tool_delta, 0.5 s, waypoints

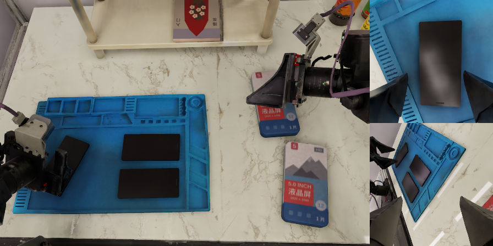R 128 564 346, -89 31 33, 45 73 51, 85. L -341 657 233, 19 70 68, 93 8 -35, 80. Camera 701, -5 89 45, 100 5 0

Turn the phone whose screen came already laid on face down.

R500500500500500500501 L496503503498501500501
